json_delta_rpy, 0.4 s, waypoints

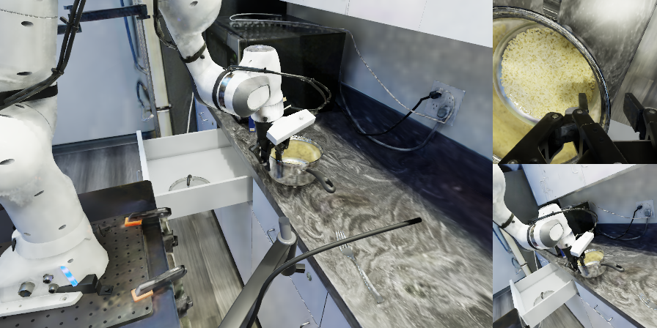R 547 138 79, 18 5 -98, -96 -23 -18, 43. Camera 180 -556 582, 32 78 -54, 93 -38 0

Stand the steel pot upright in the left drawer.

{"arm": {"position": {"x": 3.2, "y": 2.8, "z": -6.2}, "rotation": {"roll": -0.3, "pitch": -0.6, "yaw": -0.4}, "grip": 0.00}}
